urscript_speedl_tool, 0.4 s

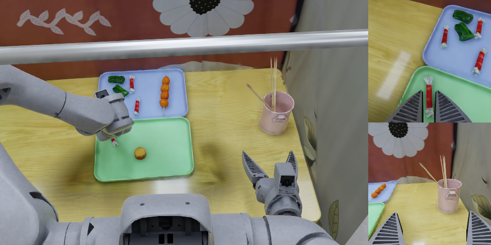R 228 991 601, -1 37 93, 100 1 1, 119. L -231 1101 754, -20 88 43, 91 -1 42, 20. Camera 1149, 0 81 58, 100 0 0

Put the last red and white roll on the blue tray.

speedl(in_tool([0.000, 0.000, 0.000, 0.00, 0.00, 0.00]), a=5) # right
rq_move(2) # right
speedl(in_tool([-0.007, -0.001, 0.027, 0.00, 0.00, 0.00]), a=5) # left
rq_move(212) # left
